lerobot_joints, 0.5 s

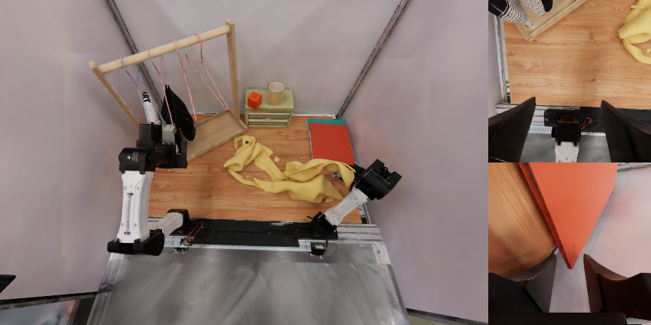R joints -49 114 36 41 -45 -100, 340 -564 20, 90 3 -43, 42 -28 87, 39. L joints 0 58 85 -80 0 0, 190 304 300, 60 1 -80, 0 -100 0, 87. Camera -195 11 954, 51 2 -86, 3 -100 -1
{"right_j1.pos": -49.4, "right_j2.pos": 113.8, "right_j3.pos": 36.0, "right_j4.pos": 41.3, "right_j5.pos": -45.3, "right_j6.pos": -100.3, "right_grip.pos": 45, "left_j1.pos": -0.5, "left_j2.pos": 57.7, "left_j3.pos": 84.8, "left_j4.pos": -80.3, "left_j5.pos": -0.3, "left_j6.pos": -0.4, "left_grip.pos": 99}

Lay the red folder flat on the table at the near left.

{"right_j1.pos": -49.0, "right_j2.pos": 115.3, "right_j3.pos": 36.2, "right_j4.pos": 44.6, "right_j5.pos": -41.5, "right_j6.pos": -100.3, "right_grip.pos": 46, "left_j1.pos": -0.5, "left_j2.pos": 57.7, "left_j3.pos": 84.8, "left_j4.pos": -80.3, "left_j5.pos": -0.3, "left_j6.pos": -0.4, "left_grip.pos": 100}
